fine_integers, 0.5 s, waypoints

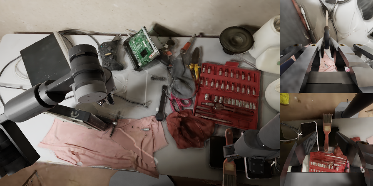R 325 -347 133, -19 -9 -98, 2 100 -10, 50. L 494 94 101, 4 10 -99, 87 -49 -2, 13. Camera 301 -100 734, 34 12 -93, 10 -99 -9
32522,-34726,13282,-405,-29488,1421,5048,49366,9381,10125,-26507,-15455,-1358,1282

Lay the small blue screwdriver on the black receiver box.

32525,-34728,13275,-404,-29489,1427,5242,55357,27940,12826,-27496,-13851,-1550,0
